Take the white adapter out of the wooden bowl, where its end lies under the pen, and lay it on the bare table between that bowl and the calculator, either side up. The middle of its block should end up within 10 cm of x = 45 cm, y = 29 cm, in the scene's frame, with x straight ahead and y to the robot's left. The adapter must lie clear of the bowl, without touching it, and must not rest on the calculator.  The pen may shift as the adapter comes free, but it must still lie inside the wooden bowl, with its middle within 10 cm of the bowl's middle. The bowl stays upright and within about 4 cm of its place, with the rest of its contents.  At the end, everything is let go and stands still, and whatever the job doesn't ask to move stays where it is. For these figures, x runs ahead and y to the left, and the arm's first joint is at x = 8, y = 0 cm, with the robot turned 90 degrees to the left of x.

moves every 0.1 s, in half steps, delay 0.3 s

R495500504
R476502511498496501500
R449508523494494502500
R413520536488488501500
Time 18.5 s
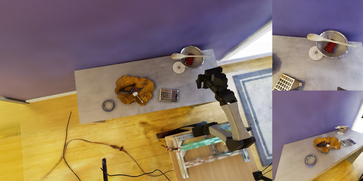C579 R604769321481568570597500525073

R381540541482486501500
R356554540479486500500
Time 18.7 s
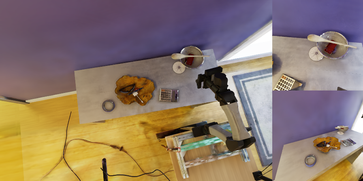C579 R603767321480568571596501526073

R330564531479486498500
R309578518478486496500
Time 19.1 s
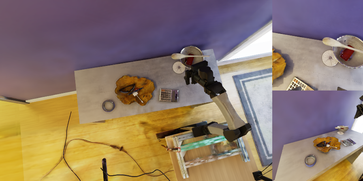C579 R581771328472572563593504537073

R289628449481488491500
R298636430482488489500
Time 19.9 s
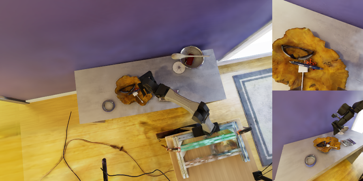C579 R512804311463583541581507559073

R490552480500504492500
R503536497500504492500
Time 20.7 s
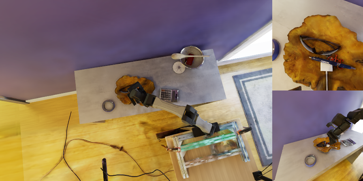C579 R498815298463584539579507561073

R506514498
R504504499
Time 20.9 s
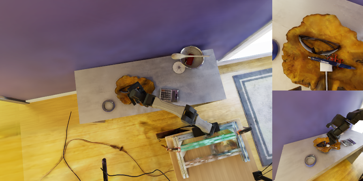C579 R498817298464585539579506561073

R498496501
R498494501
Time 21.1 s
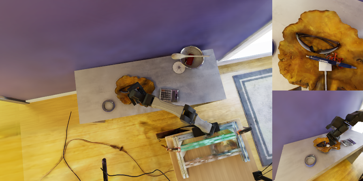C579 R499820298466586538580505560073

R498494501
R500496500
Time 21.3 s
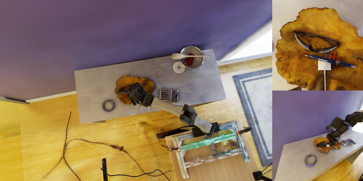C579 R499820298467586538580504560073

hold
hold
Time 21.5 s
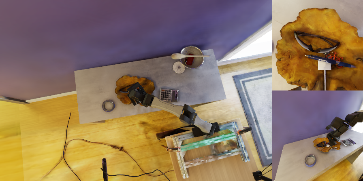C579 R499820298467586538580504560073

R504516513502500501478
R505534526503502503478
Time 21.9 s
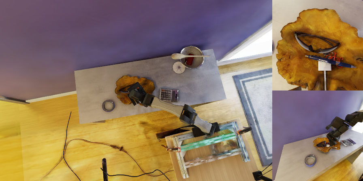C579 R499820298466586538580504560067

R520562525500502492500
R514566525500502494500
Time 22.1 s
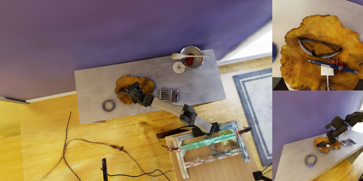C579 R496820300463584540580507560048

R516562520500502492500
R516552518500500492500
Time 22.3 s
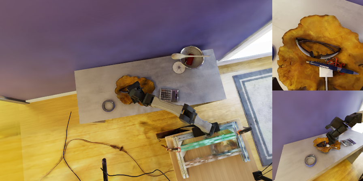C579 R496821301463583541580507559052

R511542517
R506536519501500496500
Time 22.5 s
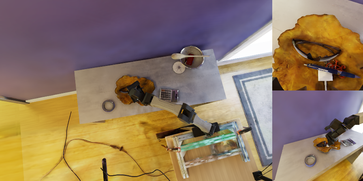C579 R496825303463583541581507558051

R502528522
R500518521
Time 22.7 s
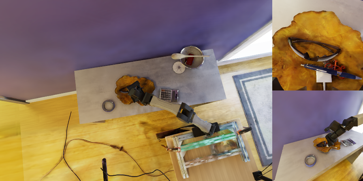C579 R497828303464584541581506558051

R496512522505500503500
R496512522
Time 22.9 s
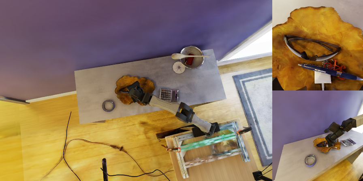C579 R497830303466585541581505558051

R501514518
R506516515
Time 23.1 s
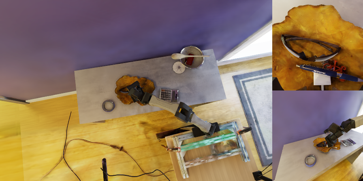C579 R497831304466585541582505558051

R506514515
R505510515
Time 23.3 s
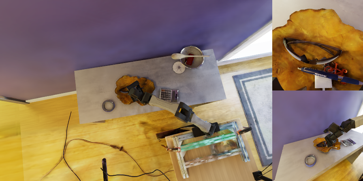C579 R496831305464584542582506558051

R505510515
R505510515
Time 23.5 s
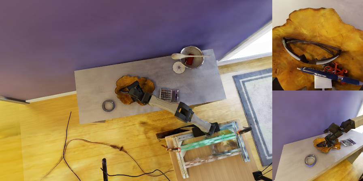C579 R496832305465584542582506558051

R506508513
R504504507
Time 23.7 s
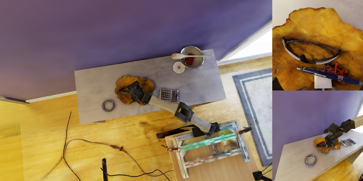C579 R496832305465584542582505558051

hold
hold
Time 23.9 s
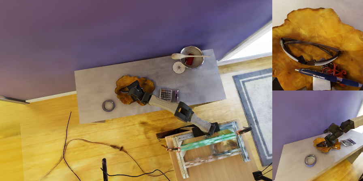C579 R496833306465584542582505558051

hold
hold
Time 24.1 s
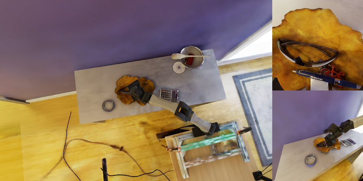C579 R497833307465584543582505558051

R499502498500500500474
R499502498500500500474
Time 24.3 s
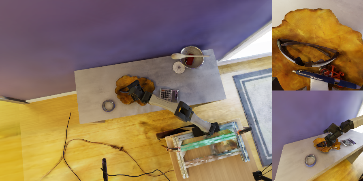C579 R497833307465583543581505558051

R496480501502500501488
R495458506506500505508
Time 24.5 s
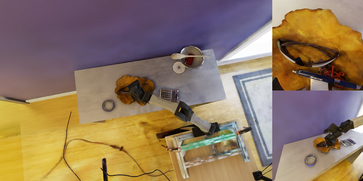C579 R497833307465583543581505558045

R495444504507500504500
R496432501508500506500
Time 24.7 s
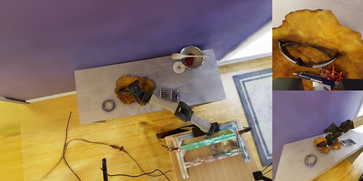C579 R496833307465583543581505558022

R503416489504500505500
R508400477501500504500
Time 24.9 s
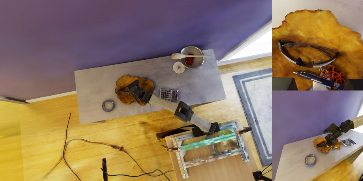C579 R496833307465583543582504558026

R513388467497500505500
R514384463495500506500
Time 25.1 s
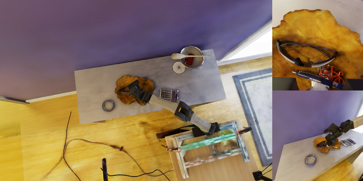C579 R497833307467583544582503557025

R505404467496500507500
R494430473498500509500
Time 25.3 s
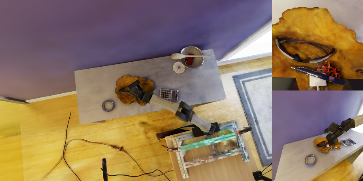C579 R500830306469585543582501557025

R487450477499498511500
R488454481498498509500
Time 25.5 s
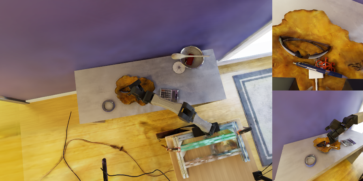C579 R502824305471586542582500557025

R488454481498498509500
R489454483499500511500
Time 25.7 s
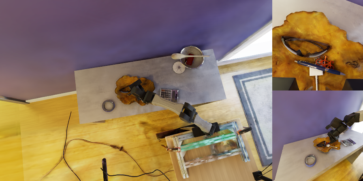C579 R502822304470586542582501557025

R485454486499500511500
R490462488500500508500
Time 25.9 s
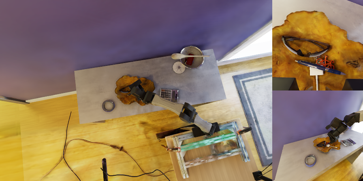C579 R502822304471586542582500557025

R496482495
hold
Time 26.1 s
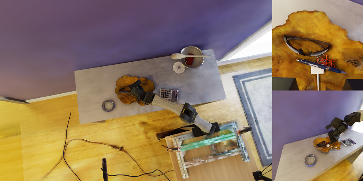C579 R502820303469586541582502557025

R504512499
R504512501
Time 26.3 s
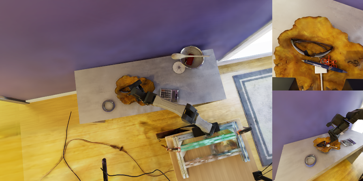C579 R500815302466584542582504557025

R504512501
R504510501
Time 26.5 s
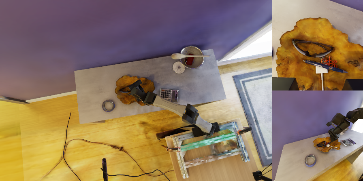C579 R500815302466584542582505557025

R504510501
R502510501
R502510501
R502510501
R502510501
R502510501
R502510501
R502510501
R502508501
R502508501
R502508499
R504530501500502500522
R506550500500502500522
R509568504499504496511
R508566506499506496500
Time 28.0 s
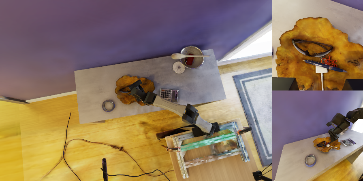C579 R500815302466584542582505557031

R502548508
R503544510501506498500
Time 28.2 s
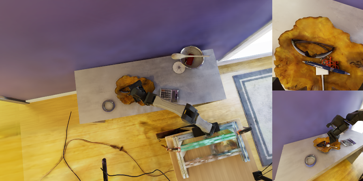C579 R500819302465584542582505557049

R500540515
R501540516501506498500
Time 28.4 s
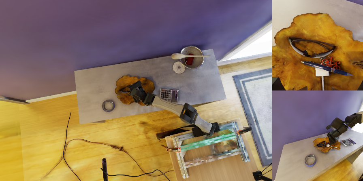C579 R500823302465584542582506557048

R501538518501506496500
R498526521
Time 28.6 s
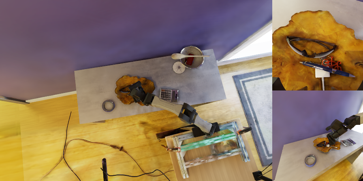C579 R499825303465584542582506556048

R493512525504504501500
R491512526
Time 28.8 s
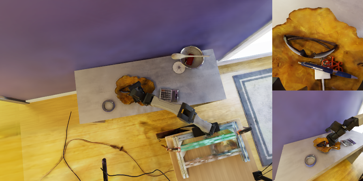C579 R499829303467584542583505556048

R492512523
R492510523
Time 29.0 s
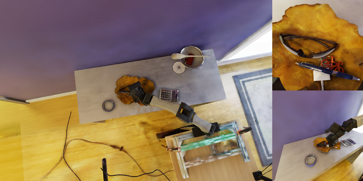C579 R499831303468585542583504555048

R492510523
R494506521
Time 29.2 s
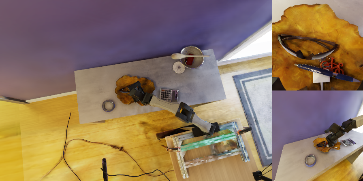C579 R499832304468585543583504555048

R497504518
R498502515
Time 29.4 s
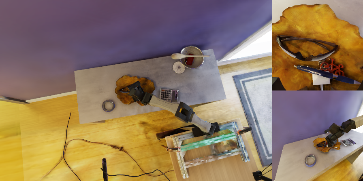C579 R498833305468584543584504555048

R498502515
R498502515
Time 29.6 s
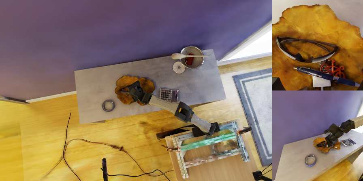C579 R498833305468584543584504555048

R498502515
R500500515
R501498510
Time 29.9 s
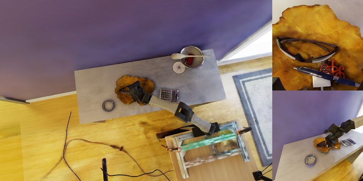C579 R498833305468584543584504555048

R502498506
R499496502
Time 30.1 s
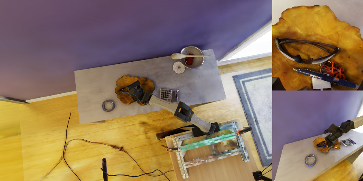C579 R497834306468584543584504554048

R498494501
R498494501
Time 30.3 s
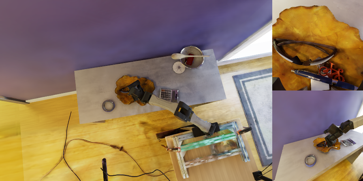C579 R498834307468584543584504554048

R498494501
R498494501
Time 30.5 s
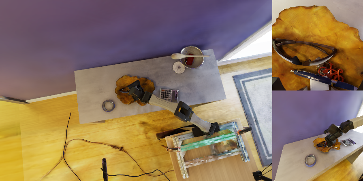C579 R498834307468584544584504554048

R498494501
R498496501
R498496501
R498496501
R498496501
R498496501
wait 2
R499498498501500502478
R499498498501500502478
R499498498498500501491
R501500498498500501492
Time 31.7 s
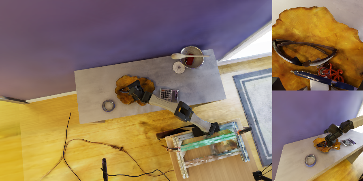C579 R498834307468584544584504554042

R501498498498500501492
R501498498498500501492
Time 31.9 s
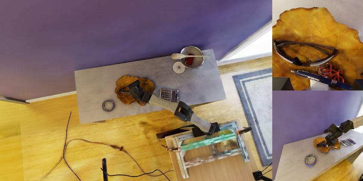C579 R497834307468584544584504554034

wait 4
R500482500502500501490
R497466505506500505490
R501454502506500505490
R502442499506500505490
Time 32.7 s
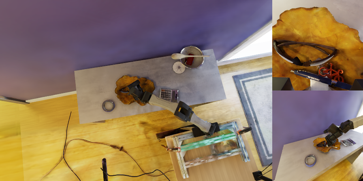C579 R497834307467584544584504554034

R507432490502500501490
R513430480500500500490
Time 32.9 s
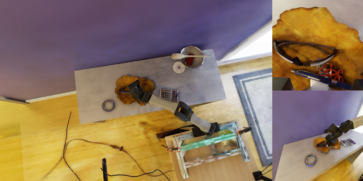C579 R497833307467584544584504554033

R514434471498500499490
R516438464494500500490
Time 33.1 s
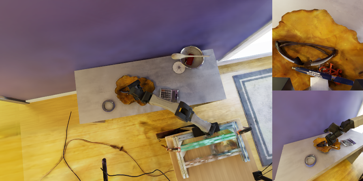C579 R498831307467584544584504554033

R511452472
R500468479
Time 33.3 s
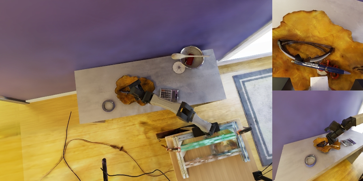C579 R500827306469585543584503554033

R497482482
R499488484
